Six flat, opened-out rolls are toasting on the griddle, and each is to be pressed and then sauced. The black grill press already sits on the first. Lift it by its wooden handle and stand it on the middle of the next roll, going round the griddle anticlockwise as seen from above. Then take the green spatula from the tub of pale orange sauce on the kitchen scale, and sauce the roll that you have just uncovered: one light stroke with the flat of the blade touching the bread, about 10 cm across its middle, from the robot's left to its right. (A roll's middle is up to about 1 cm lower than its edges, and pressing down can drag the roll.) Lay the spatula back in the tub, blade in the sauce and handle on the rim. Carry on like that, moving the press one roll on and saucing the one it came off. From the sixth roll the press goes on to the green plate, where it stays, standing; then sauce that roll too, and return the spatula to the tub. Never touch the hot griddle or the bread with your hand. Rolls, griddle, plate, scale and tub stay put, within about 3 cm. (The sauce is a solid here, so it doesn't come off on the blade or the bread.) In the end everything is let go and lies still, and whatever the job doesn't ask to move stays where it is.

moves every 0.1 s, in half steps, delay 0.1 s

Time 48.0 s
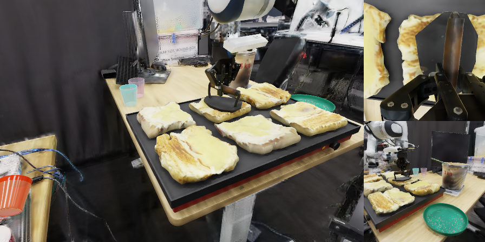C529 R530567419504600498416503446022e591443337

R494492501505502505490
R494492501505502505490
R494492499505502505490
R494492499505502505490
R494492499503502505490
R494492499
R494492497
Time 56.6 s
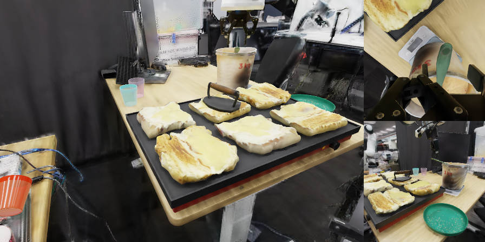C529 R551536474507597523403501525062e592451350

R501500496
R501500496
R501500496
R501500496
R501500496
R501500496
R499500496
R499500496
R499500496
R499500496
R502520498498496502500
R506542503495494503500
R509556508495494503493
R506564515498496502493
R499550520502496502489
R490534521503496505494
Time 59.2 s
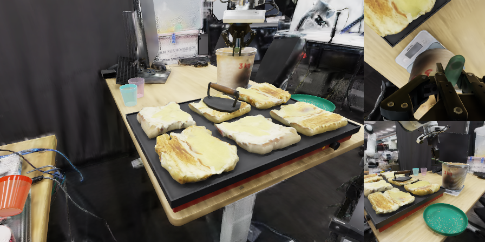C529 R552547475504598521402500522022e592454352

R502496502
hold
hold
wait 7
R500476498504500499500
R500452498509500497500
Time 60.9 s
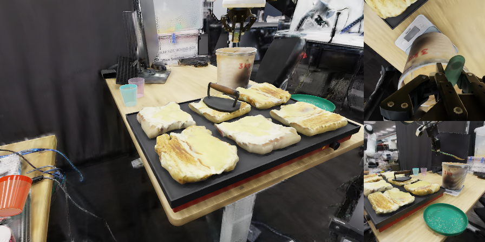C529 R550527477506595532402500519022e594447345

R546436335498482486500
R553474308494476485500
R553498296494474485500
R554522292494472487500
R551536296496470487500
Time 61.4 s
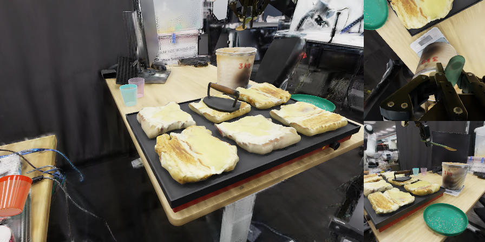C529 R556519451513594532401512505022e606433329

R546552301498468489500
R541562308502466490500
R535574317501466492500
R532582323503466492500
R530592335503466492500
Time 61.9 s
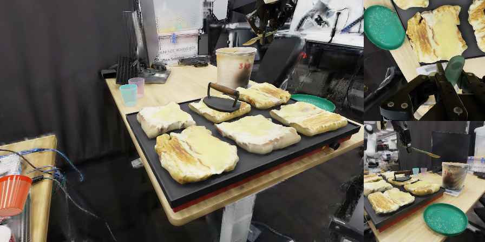C529 R564530422518593531404523487022e623426316

R529602345503466492500
R526606360503466492500
R522608374503468492500
R515590399505478497500
R512572421504486501500
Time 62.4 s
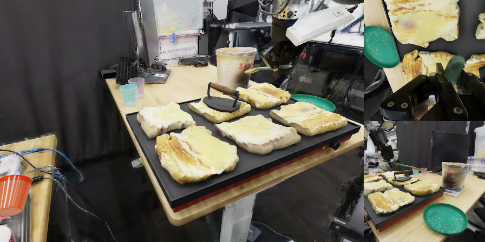C529 R568550400520592533410531469022e629425311

R505542448503492505500
R501520470505494505500
R499508482505494505500
R498504486505496505500
R499504484505496505500
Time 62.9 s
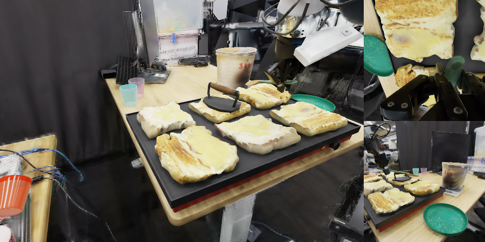C529 R569554395519592533411531468022e629425311

R501504484505496505500
R503504484504496503500
R502500488
R501496492
R500494498
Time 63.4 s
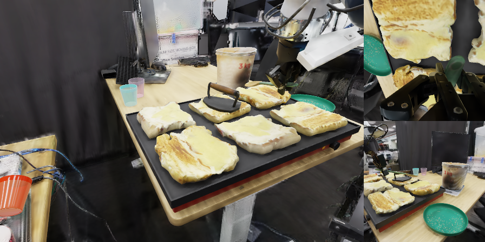C529 R569555393518592535411530466022e630424310

hold
hold
hold
hold
hold
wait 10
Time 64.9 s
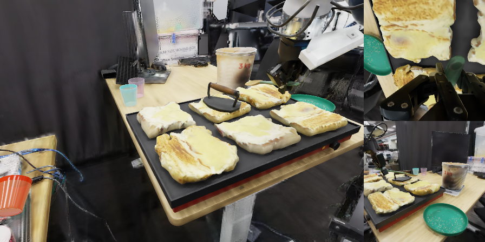C529 R569555393517592536411530466022e631424310

hold
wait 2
R501530504498500500500
R503560505496502499500
R507570507494502499500
R510572512492504499500
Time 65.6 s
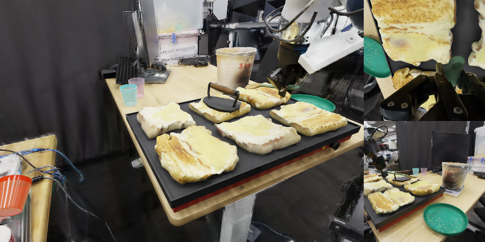C529 R570560393518592534411530465022e628425312

R517550517492506499500
R523528522490506498500
R532512526486508500500
R542504527484508499500
R552502527482508497500
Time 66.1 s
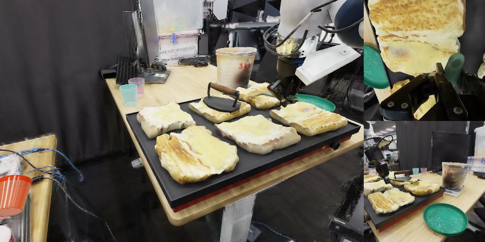C529 R575566396522594528411531466022e622426316

R558502526481508495500
R559502524483508495500
R557502524485506495500
R555502522488506498500
R555502520490504498500
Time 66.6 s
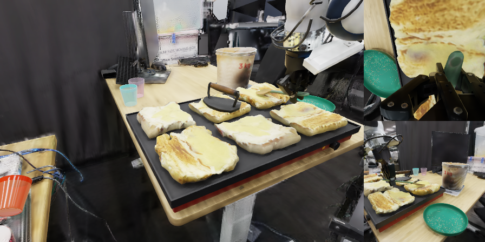C529 R585566401525595519411530466022e622426318

R552502517494504499500
R548502516
R538502513
R531502511
R521470508
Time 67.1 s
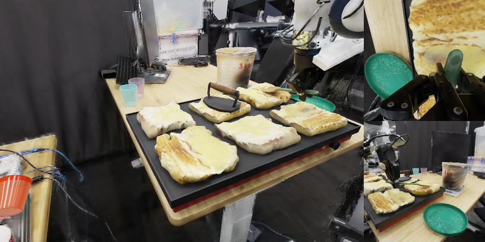C529 R593566405526595517411531466022e624426318

R515438507
R501390516499506506479
R490350525498512510479
R468336543495520515479
R452336557493526519490
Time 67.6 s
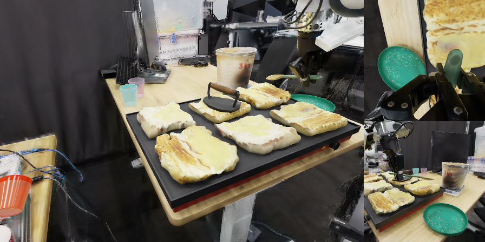C529 R594549411526595516409530471021e628425315

R434358576492530521490
R423380592491532519490
R414406609489532516490
R407426626489532514490
R403446642488532512490
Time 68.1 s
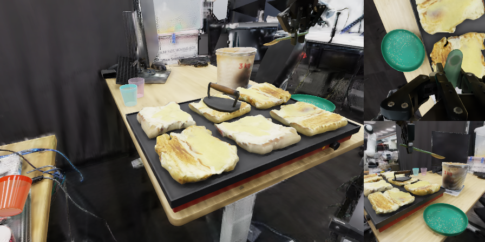C529 R582524427515598510402516490021e624427319

R401458651488534512490
R402472660490534512490
R401480666490532512490
R398498667490532512490
R399510665492532513490
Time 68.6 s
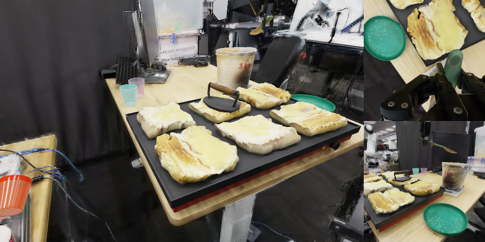C529 R566519452506600502401506511021e604438338

R417510628494522511490
R419524618500518510490
R417534604502518513490
R437566570498516510490
R458596545499510506490
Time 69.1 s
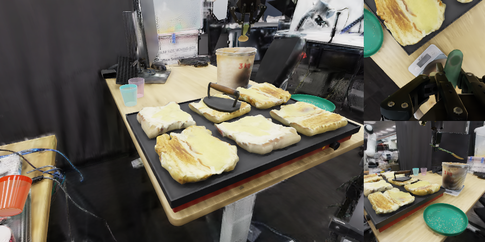C529 R555529472501600499403502522021e594458358

R474594524499506504490
R477576514501506506490
R478548510503506507490
R481530507503506509490
R483510503503506509490
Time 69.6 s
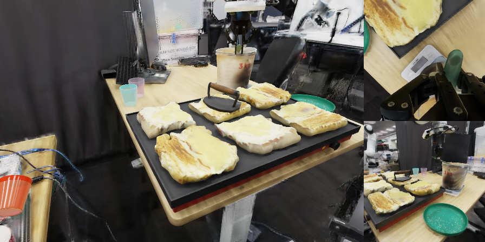C529 R554546475503600497403504523021e592467364

R484500501503506509490
R486496502503506509490
R486494502503506509490
R486494502503506509490
R486494500503506509490
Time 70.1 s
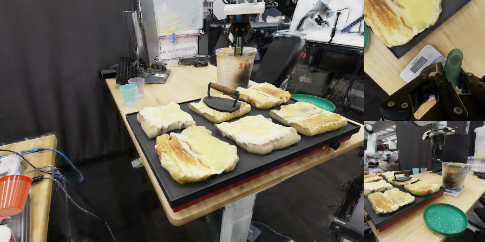C529 R553547475502600497403503524021e592468364

R488492498501504506490
R493492495
R495490493
R497492493
R499492496
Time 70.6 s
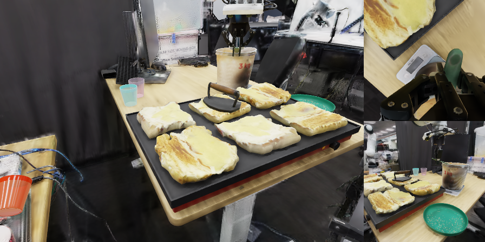C529 R551547475500600498403500525021e592468364

R501496496
hold
hold
hold
hold
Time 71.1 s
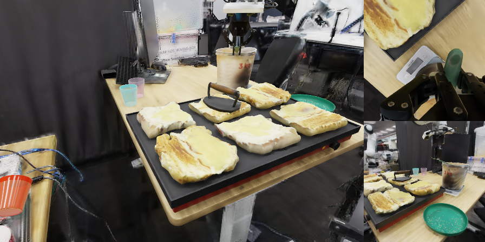C529 R552546475499600498403500526021e592467363

hold
hold
R500498502500500500540
R500498502500500500540
R500498502500500500540
R500498502500500500532
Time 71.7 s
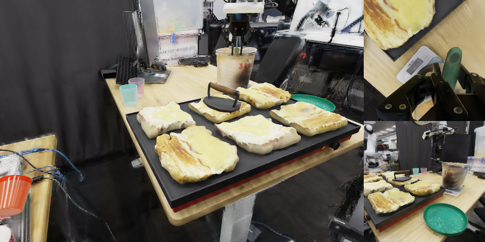C529 R552546475499600498403500526040e592466363

R500474502500500500522
R500448500500500500513
R487414469500486500500
R479390433498474498500
R465408384499456496500
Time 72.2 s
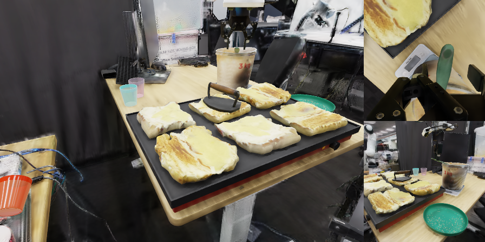C529 R549537474497600500402497522062e592462359

R457438347499442494500
R455488322497434493500
R457526316499430496500
R464560319501428496500
R471578327500426498500
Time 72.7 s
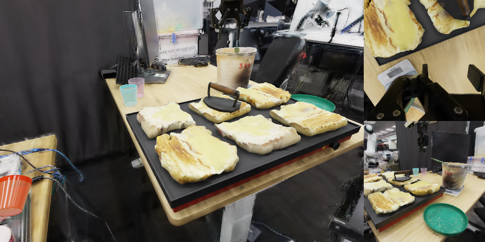C529 R535532447499600499401499484062e593446344

R478586342502430498500
R484584359502434498500
R494568393504452499500
R501552423504468499500
R511526461504482499500
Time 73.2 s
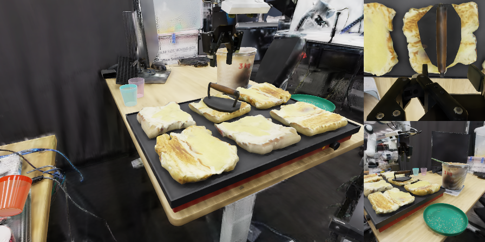C529 R527547421499600498413498451062e595438333

R518508487505490497500
R520498503505494497500
R517496509504494499500
R514496511504494499500
R514498511504496499500
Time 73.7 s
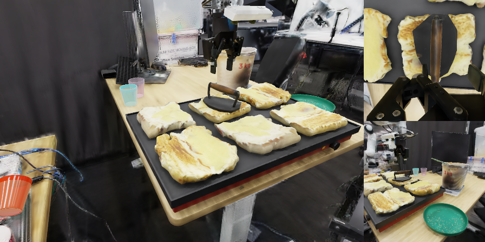C529 R527548418499600498414498449062e596437331

R512500510
R511500508
R507500505
R504500503
hold
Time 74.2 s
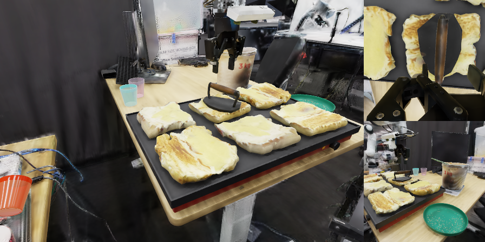C529 R529548419500600500415500448062e597437331

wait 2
R500518502
R502538502
R502564502
R499586504498502498500
R495590505
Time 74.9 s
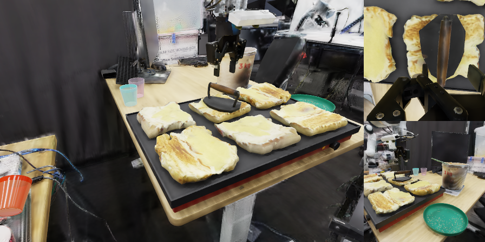C529 R530552419500600501415500448062e597437331

R491586507
R487572506
R485562506
R483542503497504506460
R483526503497504506460
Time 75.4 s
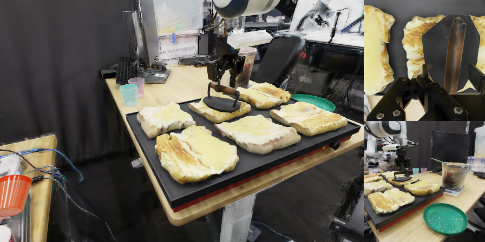C529 R531565419502600501415503448059e592441334

R484514501497502506460
R484508501497502506460
R484506499495502505461
R488506500495502503471
R493506503495504503479
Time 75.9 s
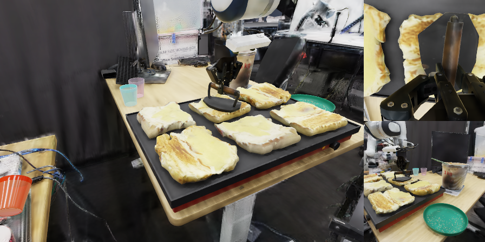C529 R530566419501600502415502447022e592441334

R493504503495504503479
R491484503495504503479
R491464503495504503490
R455444488498500502490
R421422476
R379414461500496502490
R350410450504494503490
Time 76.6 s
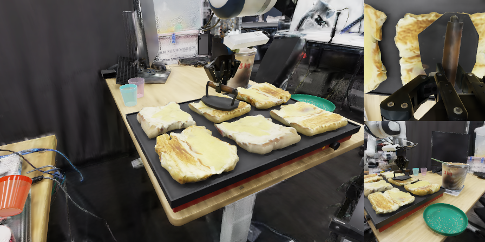C529 R524562417500600501416501446022e590442333

R339420446504494501490
R338434448507494497490
R341452456507496497490
R340466464507496495490
R354488473507496495490
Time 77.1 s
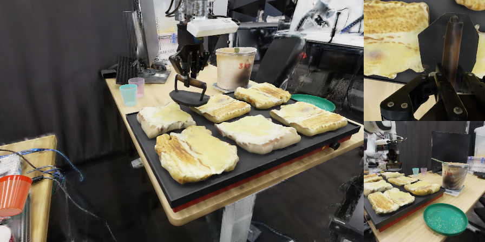C529 R496554403498600503419500441022e584445330

R370502480507498495490
R408516494505500495490
R442522506505502497490
R467520515503504496490
R479516517502504498490
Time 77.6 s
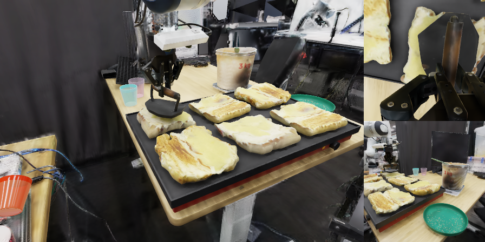C529 R482561399500600504421503438022e575453330

R479510517
R475510514504504501490
R476514512504504503490
R476522512504504503490
R482522509504504503490
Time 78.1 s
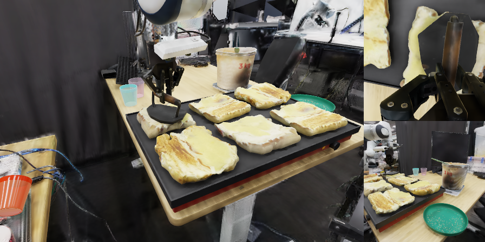C529 R483564399501600504421503438022e573455331

R489520504504504503490
R489520504504504503490
R489520504504504503490
R489520504
R489520504
R489520504
R489520504
R489520502
R489520502
R489512502504504501540
R489502504504504501540
R489500502504504501540
R492500501502504500531
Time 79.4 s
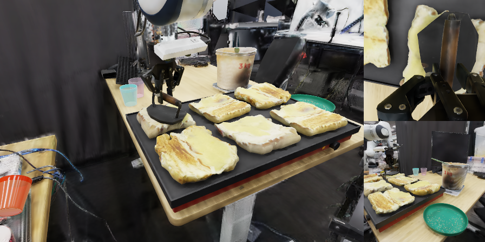C529 R482564400500600505421503438041e574454331

R494476501502504500521
R494450499502504500512
R513416518502506498500
R534390536502508498500
R572386567503524496500
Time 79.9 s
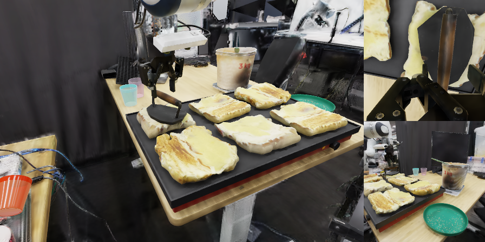C529 R482556402498600507421502439062e576452331

R599392588505536497500
R616412603507544497500
R624428605506548499500
R627444601506550499500
R627450599504550499500
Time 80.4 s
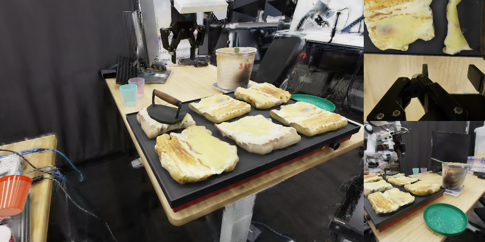C529 R501538425497599512408502460062e585445333

R625456599504550499500
R625458601506550499500
R622464602506550499500
R622468604506552499500
R618474607506552501500
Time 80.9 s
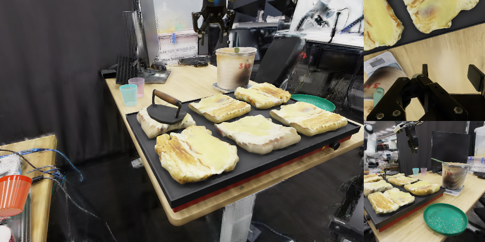C529 R527530448500598518401502490062e592443337

R614478615506552501500
R602492615506548501500
R592506613506544501500
R558530587502532500500
R528546564500520500500
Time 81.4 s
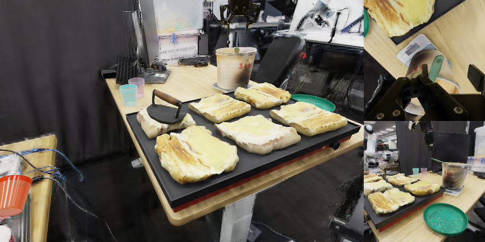C529 R551527468504598522402500517062e595444343

R495540540500510500500
R479526525502506502500
R473512516
R474504512
R476502510
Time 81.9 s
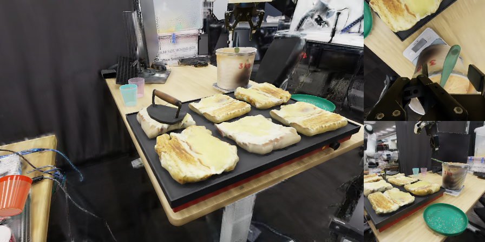C529 R554532471506597522402501520062e594447347

R476502510
R480504509
R485506506
R491504503
R498502500
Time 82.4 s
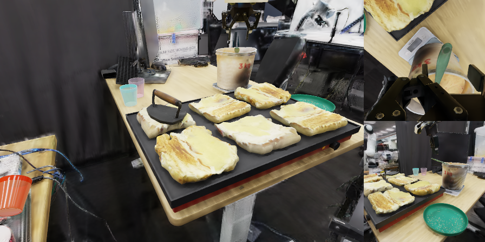C529 R550532473504597522402499522062e593449348

R504498499
R507496497
R505496495
R503498492
R501500492
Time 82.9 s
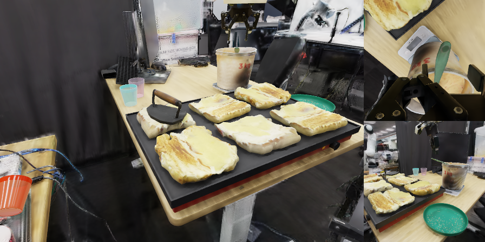C529 R551532473505597523402499522062e593449348

R501500492
R501498494
R503498496
R503498496
R503498496
R501498496
R501498496
R501498496
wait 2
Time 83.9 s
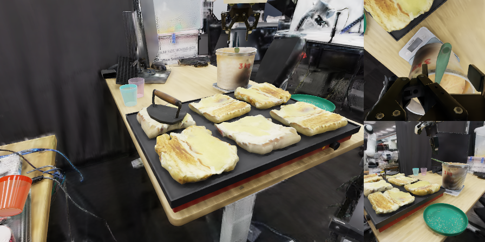C529 R551532473505597522402500522062e593449348

hold
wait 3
R503522505500504500500
R504544513500508500500
R505562519500508500500
R501574529502508500500
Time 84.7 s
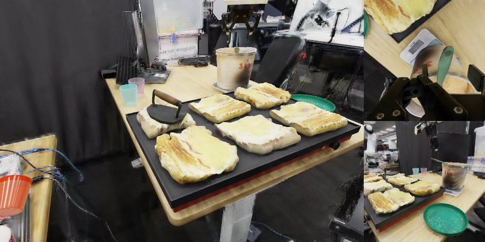C529 R552535472505598520403501523062e592450349

R500574536504506499493
R499570540506504501493
R496550536508504501489
R493530531508502503494
R491516527506502503489
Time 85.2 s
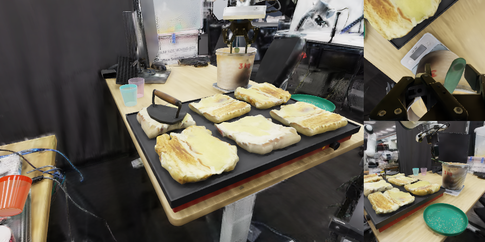C529 R553545473507598519403502525049e591453351

R492510525506502503494
R492508525506502503489
R492508525506502503494
R492510523506502503487
R495508517504502501492
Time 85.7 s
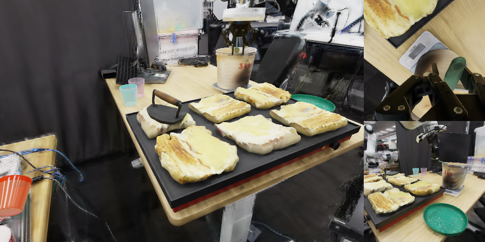C529 R552546475506598521403501525035e590454352

R494506513502502500486
R495502507502500500492
R497498504500500500494
R500498502
hold
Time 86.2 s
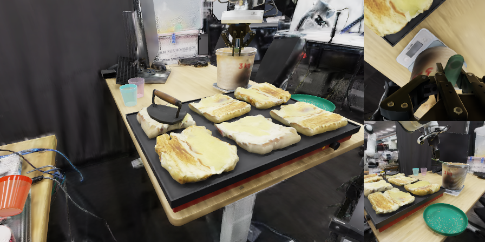C529 R552547477506597522403500526022e590455353

hold
R501498496
R501498496
R501498494
R501500494
R501500494
R501500494
R503500494
R503498496
hold
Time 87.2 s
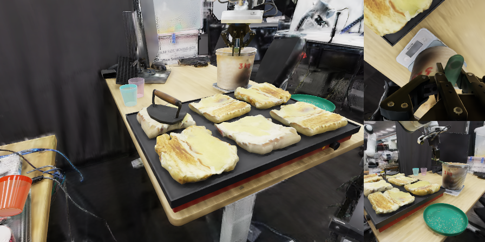C529 R552546477506597522403500526022e590455352

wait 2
R502472498504500499500
R502446498511500498500
R502404498517500495500
R505370495522500492500
R500364455518496491500
R494374414510492491500
R488416366504484489500
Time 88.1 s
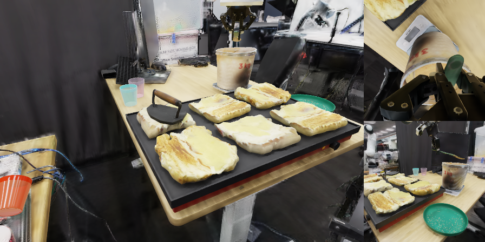C529 R549526476507595531403499524022e592448345

R488450334500478486500
R487488315499472484500
R488512307499470484500
R488530307500468486500
R490538312500466488500
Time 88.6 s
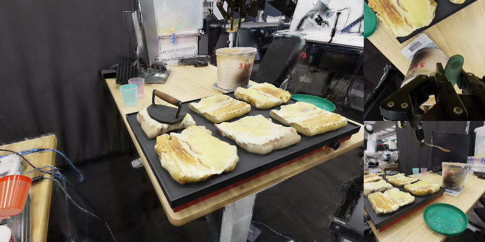C529 R542520447512594531401510508022e600435329

R485548317502464490500
R482552320502464490500
R479560324503462492500
R479564328503462492500
R478570334503462492500
